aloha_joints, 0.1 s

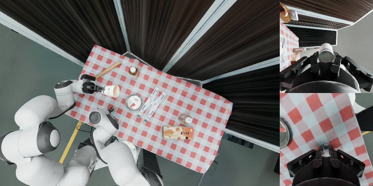R joints 34 34 18 -117 -20 148 142, 352 223 26, 0 -1 -100, -86 51 0, 19. L joints 31 35 0 -121 -85 62 19, 513 249 269, 23 -88 40, -9 39 92, 55. Camera 531 37 1143, 4 2 -100, 37 -93 0
[0.535, 0.618, 0.007, -2.118, -1.488, 1.076, 0.332, 0.65, 0.601, 0.601, 0.317, -2.040, -0.341, 2.588, 2.479, 0.22]

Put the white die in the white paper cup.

[0.535, 0.618, 0.007, -2.118, -1.488, 1.076, 0.332, 0.65, 0.601, 0.601, 0.317, -2.040, -0.341, 2.588, 2.479, 0.00]
